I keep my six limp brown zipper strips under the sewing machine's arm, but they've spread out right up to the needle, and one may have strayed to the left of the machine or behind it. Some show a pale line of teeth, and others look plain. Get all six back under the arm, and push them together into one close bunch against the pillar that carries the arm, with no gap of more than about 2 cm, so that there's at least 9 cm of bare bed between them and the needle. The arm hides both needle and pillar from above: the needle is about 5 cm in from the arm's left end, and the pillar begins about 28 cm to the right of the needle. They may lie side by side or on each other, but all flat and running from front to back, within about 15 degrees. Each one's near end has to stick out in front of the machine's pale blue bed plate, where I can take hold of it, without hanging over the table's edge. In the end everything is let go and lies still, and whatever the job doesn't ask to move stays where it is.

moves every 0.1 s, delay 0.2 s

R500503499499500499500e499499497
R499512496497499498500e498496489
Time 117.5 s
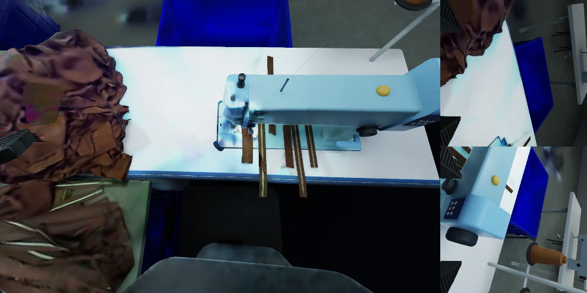C576 R619564280472557577594499535108e601580184 L400571288536559572590499456108e407573179

R498523492493497496500e495491478
R497534486490496495500e493485469
R495541481488495494500e491479461
R493545476487495495500e489472456
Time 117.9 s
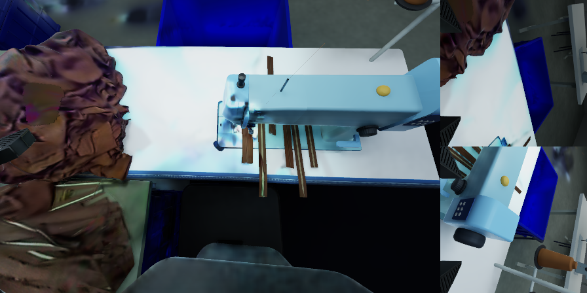C576 R619570278473562573593497538108e599577178 L400571288536559572590499456108e407573179

R490546472488494495500e488465453
R489544468488494496500e486458453
R487540464489495498500e486452456
R487534464491496498500e486448461
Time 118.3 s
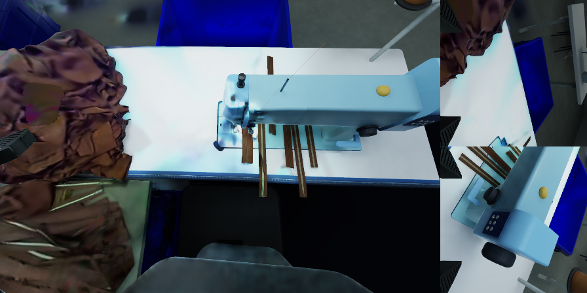C576 R616586270473575561589495546108e595565162 L400571288536559572590499456108e407573179

R488528465492498499500e486446466
R488521467494499501500e488448474
R490516471495500501500e488452480
R493511475496501501500e491458486
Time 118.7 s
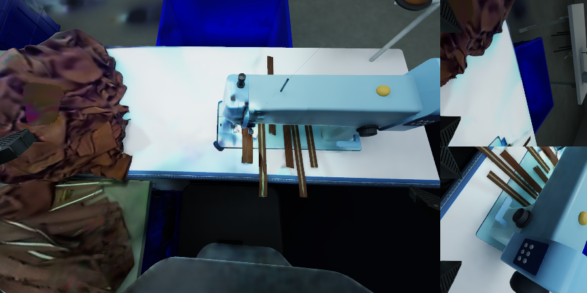C576 R611598258472581552586497551108e590546147 L400571288536559572590499456108e407573179

R495507482497501501500e493467491
R498504488e495480495
R499502494e497491498
R500501498
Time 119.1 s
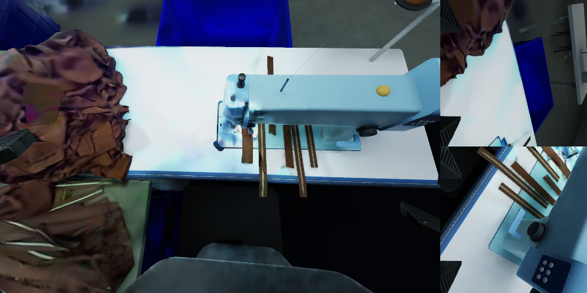C576 R608601250472583549587500550108e587531142 L400571288536559572590499456108e407573179

hold
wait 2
R500502500e498499499
R498507502501501499500e497499499
R496514504503502499500e496499499
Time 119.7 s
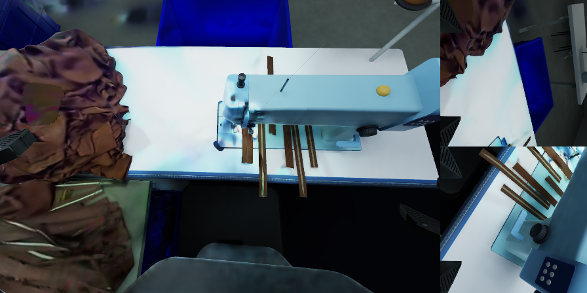C576 R608602249472583548587500550108e586530141 L400571288536559572590499456108e407573179

R491521505504503500500e495498498
R487526505504504500500e495498498
R481529504505504500500e493497498
R475530503507505501500e492496497
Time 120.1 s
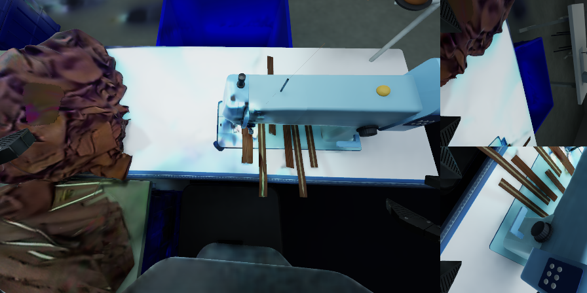C576 R606608252476581554588496546108e585529141 L400571288536559572590499456108e407573179

R469529501507507502500e490495497
R463527499507508503500e490494497
R457522498507509504500e489494497
R454516495507510505500e488493497
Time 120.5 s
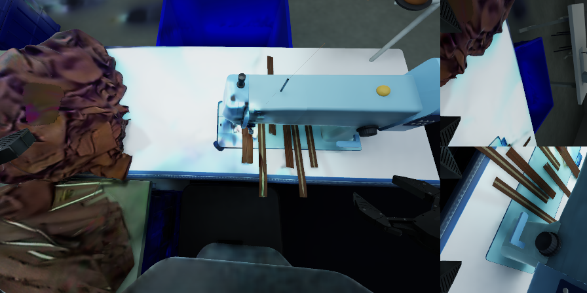C576 R597619254482574565592490537108e582528140 L400571288536559572590499456108e407573179

R453509494507511505500e488491497
R453504491506511506500e489491497
R454499491506511507500e489491498
R460495490505511506500e490491498
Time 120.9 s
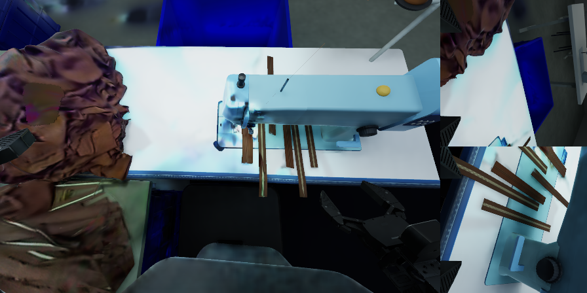C576 R581623254490565575597491522108e578525139 L400571288536559572590499456108e407573179

R465492491504511506500e491491498
R472491492503509506500e492492499
R479493494502506504500e494494499
R488496496501504502500e497497500
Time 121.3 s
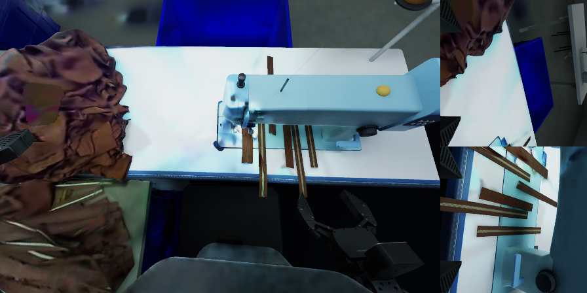C576 R567621251498559581600497505108e574522138 L400571288536559572590499456108e407573179

R494499498e499499500
R498500499
hold
hold
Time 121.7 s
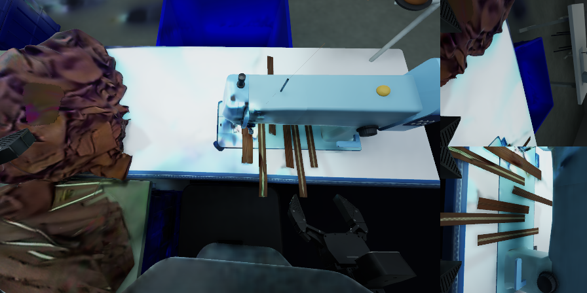C576 R562619249500557582600500500108e573521138 L400571288536559572590499456108e407573179

hold
R500505499501500500495
R500510497502500500495
R500511498502500500495e524515504
R500510500501500500492e532515506
R496509502501498501492
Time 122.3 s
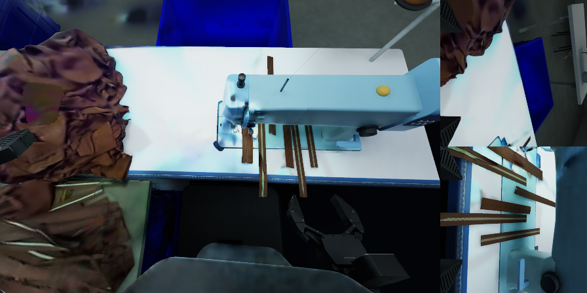C576 R563622248501556583600500499104e574523138 L400571288536559572590499456108e407573179

R497509501501499500492
R499508501501500500492e521513507
R500507501501500500492e526513508
R497506502501498501492
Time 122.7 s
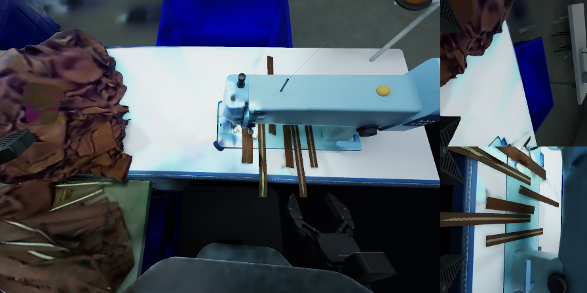C576 R563625248501555583600500499095e581528140 L400571288536559572590499456108e407573179

R498504501501499501492
R499504502500500500492
R499505502500500500492e513508506
R500504503500500500492e515508506
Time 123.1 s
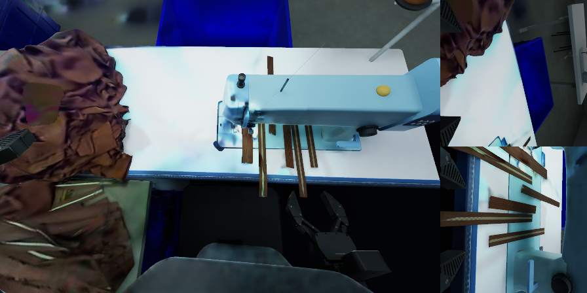C576 R562628248500555584600500500085e587531142 L400571288536559572590499456108e407573179

R498504502500499500492
R499503502500500500492
R499502501501500500492
R500500501501500500492
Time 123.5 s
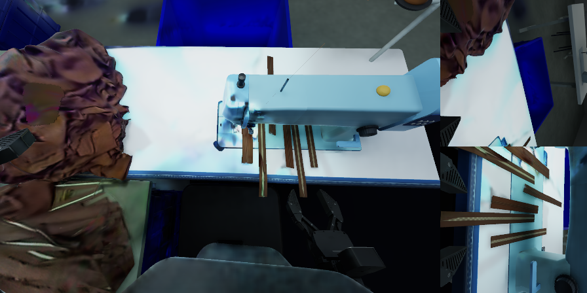C576 R562629249500555584600500500076e590533143 L400571288536559572590499456108e407573179

R500500501500500500492
R500500501500500500492
R500499501500500500492
R500500501500500500492
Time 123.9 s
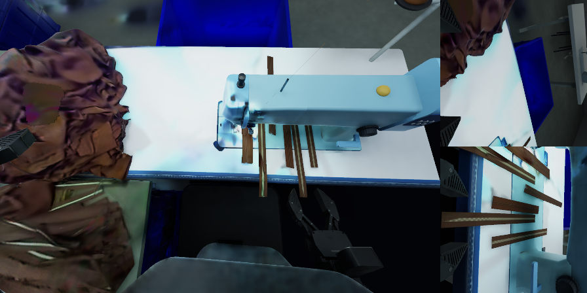C576 R562630249500555584600500500066e590534143 L400571288536559572590499456108e407573179

R500500501500500500492
R500500500500500500492
R500500500500500500492
R500500500500500500492
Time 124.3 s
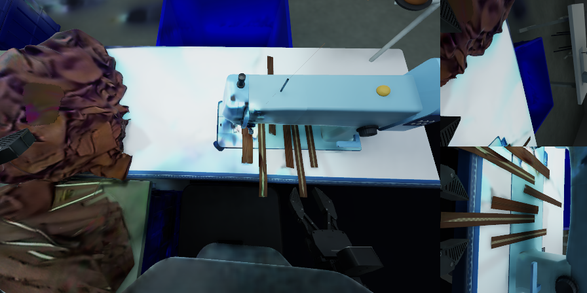C576 R562630249500555584600500500056e590534143 L400571288536559572590499456108e407573179

R500500500500500500492
R500500500500500500492
R500500500500500500492
R500500500500500500492
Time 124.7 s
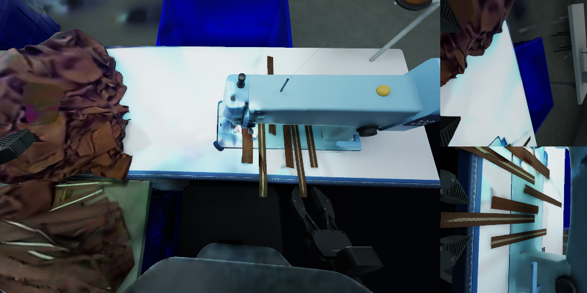C576 R562630249500555584600500500046e590534143 L400571288536559572590499456108e407573179

R500500500500500500492
R500500500500500500492
R500500500500500500492
R500500500500500500492
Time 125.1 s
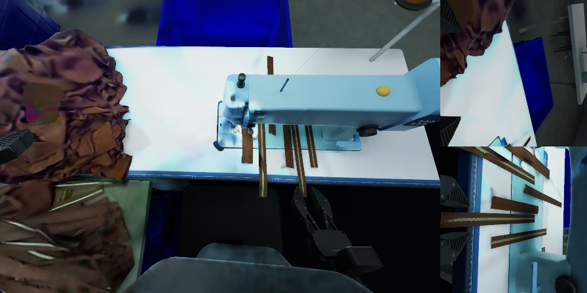C576 R562630249500555584600500500036e590534143 L400571288536559572590499456108e407573179

R500500500500500500492
R500500500500500500492
R500500500500500500492
R500500500500500500492
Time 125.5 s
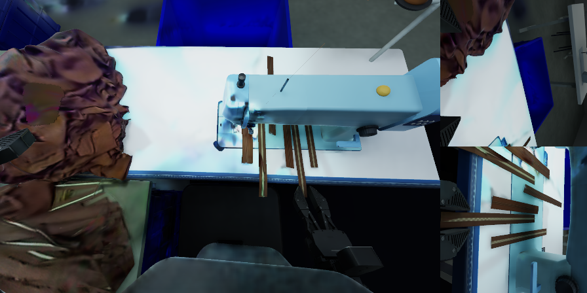C576 R562630249500555584600500500026e590534143 L400571288536559572590499456108e407573179

R500500500500500500492
R500500500500500500493
R500500500500500500495
R500500500500500500506
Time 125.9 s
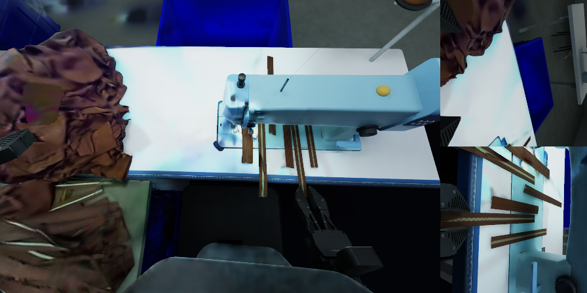C576 R562630249500555584600500500022e590534143 L400571288536559572590499456108e407573179

R500494502
R500488503
R500490502e508494502
R500497500e508498503
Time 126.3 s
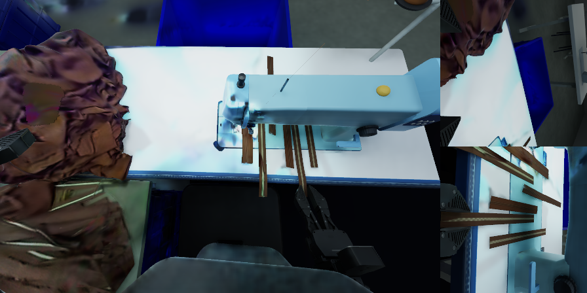C576 R562628249500554584600500500022e591533143 L400571288536559572590499456108e407573179

hold
hold
hold
hold
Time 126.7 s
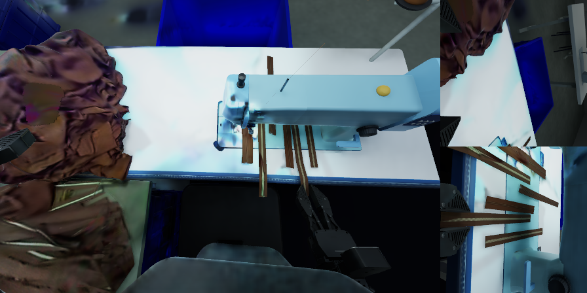C576 R562626250500555584600500500022e592532144 L400571288536559572590499456108e407573179

R500500506
R500500512
R500498516
R500498516
R500498517
R500498517
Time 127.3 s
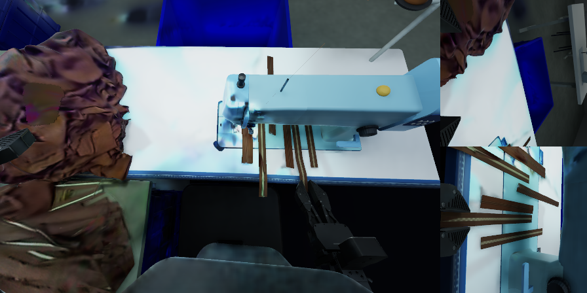C576 R562627254500555583600500500022e593535144 L400571288536559572590499456108e407573179

R500498513
R500499512
R500499514
R501498516
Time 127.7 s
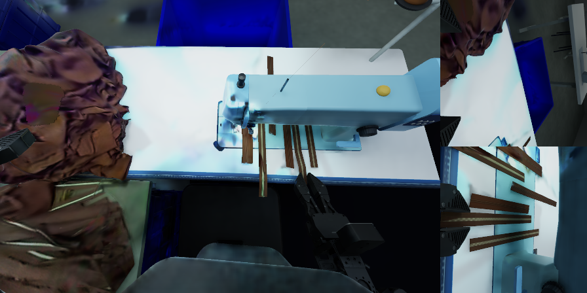C576 R562627259500555584600500500022e593539145 L400571288536559572590499456108e407573179

R501498516
R500499512
R500499512
R500500511
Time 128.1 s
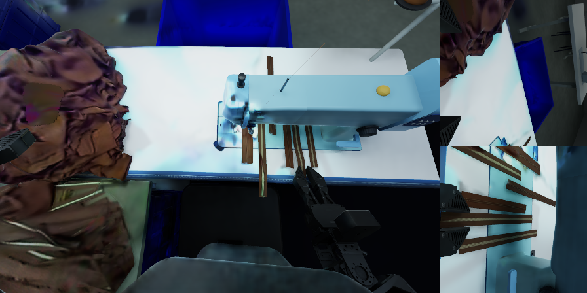C576 R562627264500555584600500500022e593543147 L400571288536559572590499456108e407573179

R501499512
R501499510
R501499509
R500499506
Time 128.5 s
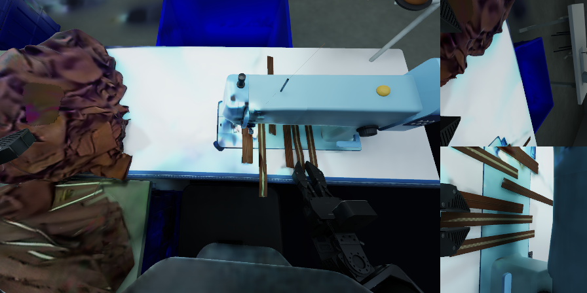C576 R562627268500555584600500500022e592546148 L400571288536559572590499456108e407573179

R500500506
R500501506
R500501505
R500500502500500500514
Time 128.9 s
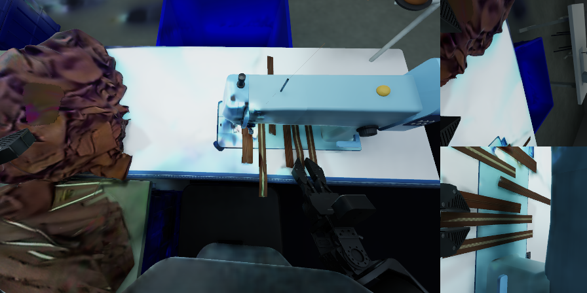C576 R562627271500555584600500500022e592548149 L400571288536559572590499456108e407573179

R500500500500500500510
R500500500500500500507
hold
hold
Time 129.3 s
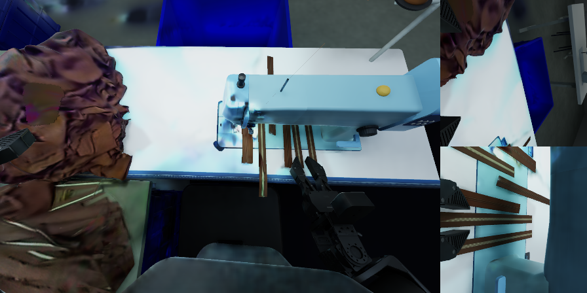C576 R562627272500555584600500500031e592549149 L400571288536559572590499456108e407573179

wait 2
R501494501501500500500
R501488502502499500500
R500485502503499500500
R500488502
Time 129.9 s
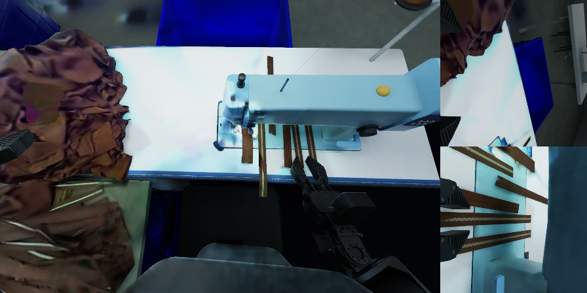C576 R562626272500554584600500500031e592549149 L400571288536559572590499456108e407573179

R500495500
hold
hold
hold
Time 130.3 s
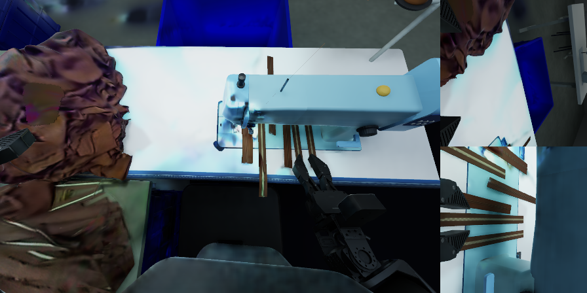C576 R562622273499552585600500501031e593547148 L400571288536559572590499456108e407573179

R498500502501500501500e501503502
R491500508502501502500e503513507
R481502516503503503500e504526515
R471501522504503505500e506537523
R463500525505502506500e508542531
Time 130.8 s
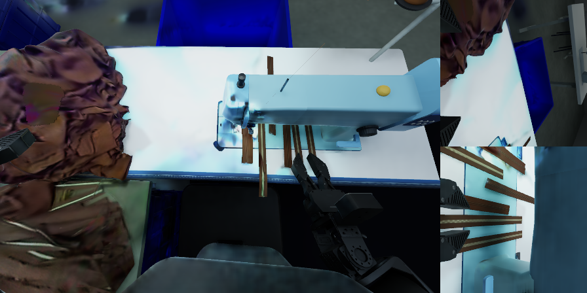C576 R560622275500551586600501499031e594550151 L400571288536559572590499456108e407573179

R459499526505501504500e509545538
R457499525505500502500e509544545
R459498522504498501500e510539548
R465499518504497499500e510532549
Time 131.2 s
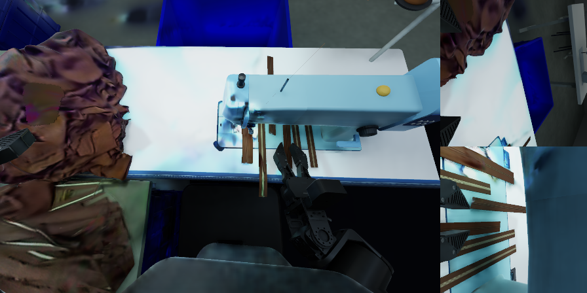C576 R547623283502546589600507494031e597566163 L400571288536559572590499456108e407573179

R473498515504497496500e510526547
R480499512504498495500e508519542
R486499509503498496500e506513533
R491500505502498497500e504507520
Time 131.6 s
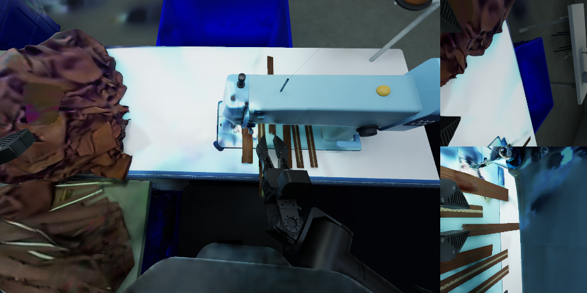C576 R536623290503541591600503496031e600578180 L400571288536559572590499456108e407573179

R496500503e502503508
hold
hold
hold
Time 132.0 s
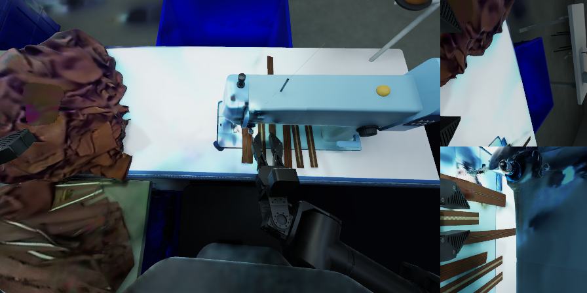C576 R533623291502539592600500497031e602581188 L400571288536559572590499456108e407573179

hold
R499503500
R499506500
R498506501
R498505501
R499505501
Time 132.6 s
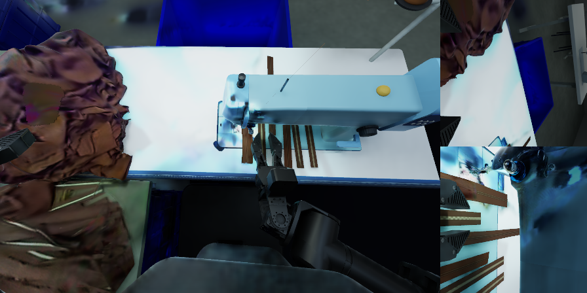C576 R533625291502539592600499498031e601581188 L400571288536559572590499456108e407573179

R499505500
R499504500
R499504500
R499503501
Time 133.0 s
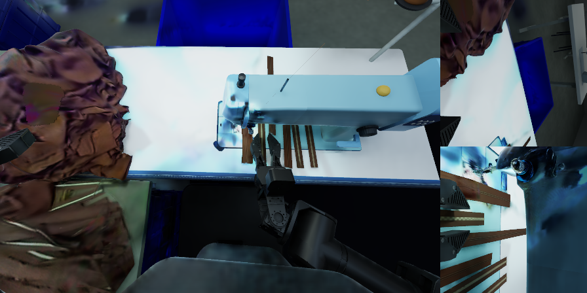C576 R533627292502539592600499498031e601582188 L400571288536559572590499456108e407573179

R499504500
R499505499
R500504499499500500495
R500504499499500500495
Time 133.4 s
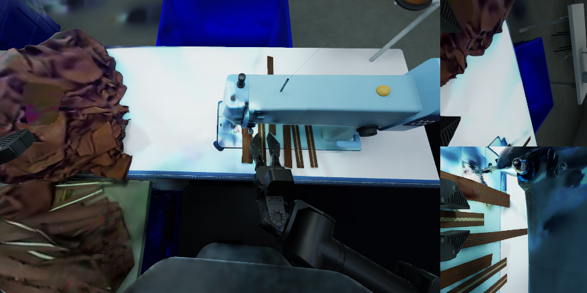C576 R533627292502538592600500497031e600582188 L400571288536559572590499456108e407573179

R500504498499500500492
R500504498499500500492
R500504498499500500492
R500504498499500499492
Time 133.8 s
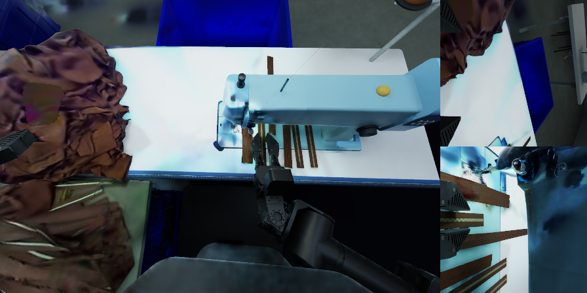C576 R532627292502538593600501497026e600582188 L400571288536559572590499456108e407573179

R500504498499500499495
R500504498499500500495
R500499500499500500506
R500493501
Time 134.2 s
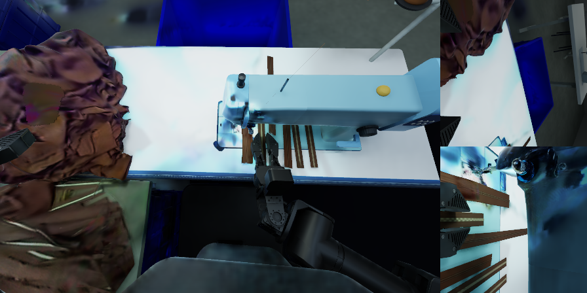C576 R532627292502538593600500497024e600582188 L400571288536559572590499456108e407573179

R500493501
R501494502
R501497502
R501497501
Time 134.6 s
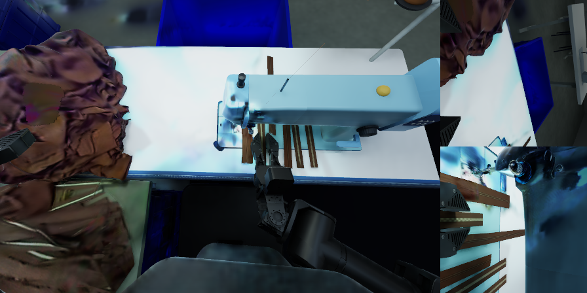C576 R532626292502539592600500498024e600582188 L400571288536559572590499456108e407573179

R500497501
R500497501
R500497501
R500497501
R501498501
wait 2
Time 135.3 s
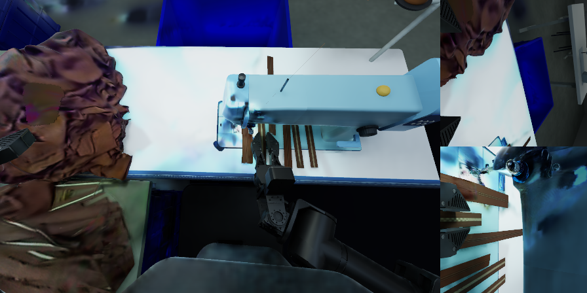C576 R532626292502539592600500497024e600582189 L400571288536559572590499456108e407573179

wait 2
R500500506
R500500512
R500500510
R500500510
R499501512
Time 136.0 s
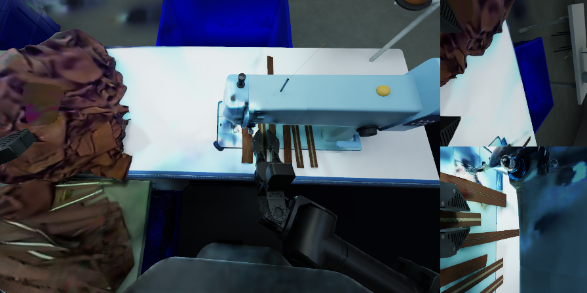C576 R533625295503539592600500497024e600582190 L400571288536559572590499456108e407573179

R500500516
R500500516
R500500512
R500500513
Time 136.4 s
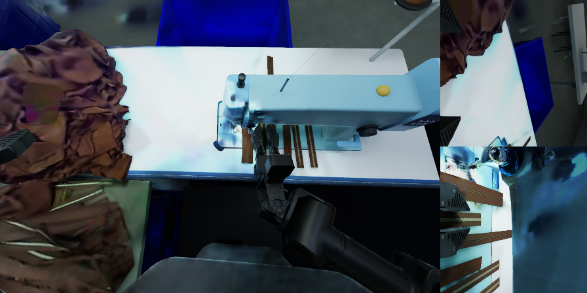C576 R533625300502539592600500497024e599584192 L400571288536559572590499456108e407573179

R499501514
R500500516501500500500
R500500516
R500500512
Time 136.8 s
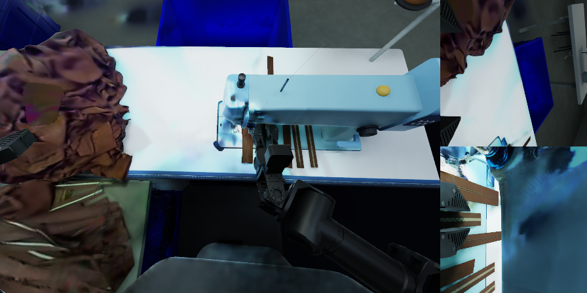C576 R533625305502539592600500497024e598585195 L400571288536559572590499456108e407573179

R500500513
R499502514
R500502516
R500501511
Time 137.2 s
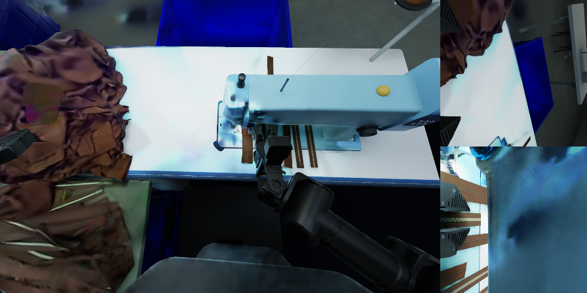C576 R533626310502538592600500497024e597587198 L400571288536559572590499456108e407573179

R500502508
R499503507
R499502505500500500514
R499501502501500500509
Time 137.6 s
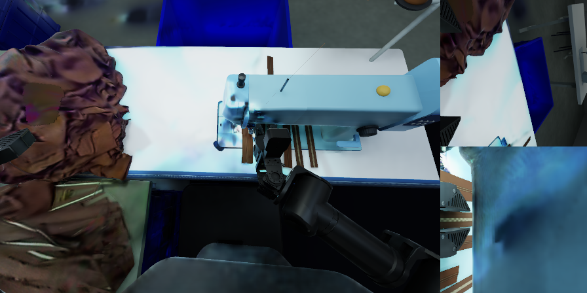C576 R533626314502538593600500497024e596588200 L400571288536559572590499456108e407573179

R499501501500500500505
hold
hold
hold
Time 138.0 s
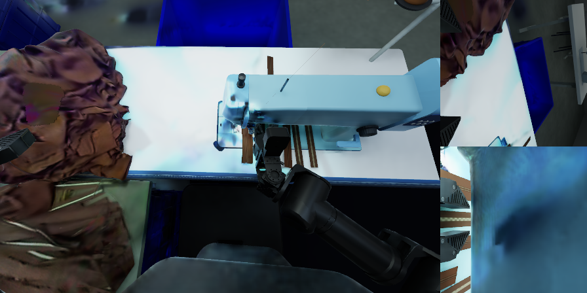C576 R533627315503538593600499497033e595588200 L400571288536559572590499456108e407573179

R500497498
R501495497
R504496494
R507497493
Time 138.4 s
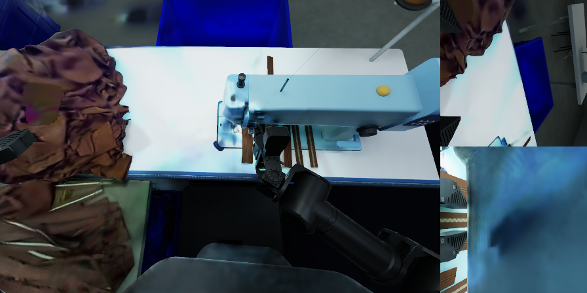C576 R533625315503537593600500497033e595588200 L400571288536559572590499456108e407573179

R508498493
R508498494
R505499495
R505500496
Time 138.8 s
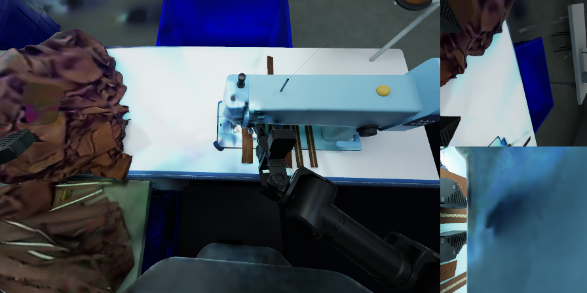C576 R535624313502537593600500497033e598586199 L400571288536559572590499456108e407573179

R505501496499501500500
R506501496
R506501496
R506501497
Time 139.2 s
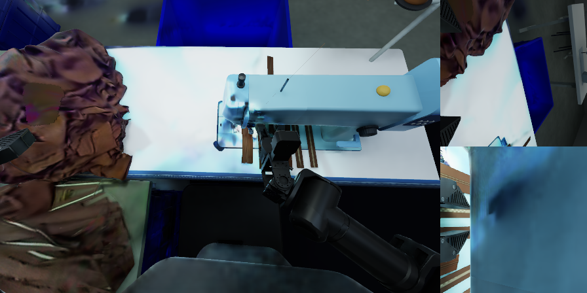C576 R537623311503538592600500497033e600585198 L400571288536559572590499456108e407573179

R505501497498500500500
R504501497
R505500497
R504501497
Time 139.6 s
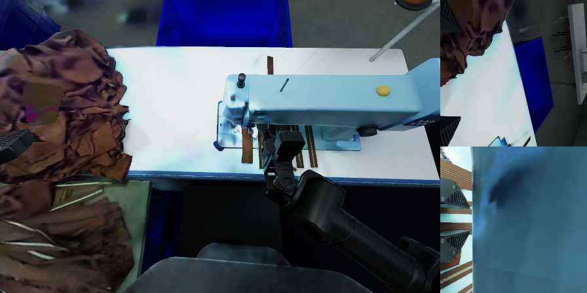C576 R539623310503539592600500496033e601584197 L400571288536559572590499456108e407573179

R503501498
R503501498
R503501498
R503501498
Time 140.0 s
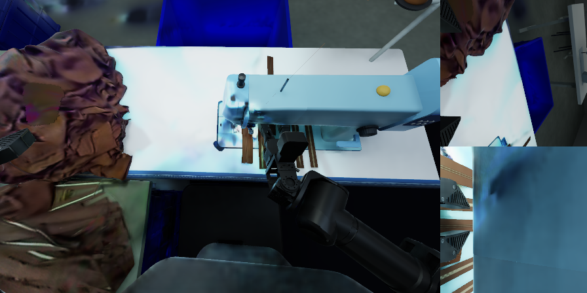C576 R540623310503539592600500496033e602583197 L400571288536559572590499456108e407573179

R503501498
R502501498
R502501498
R502500498499500500500
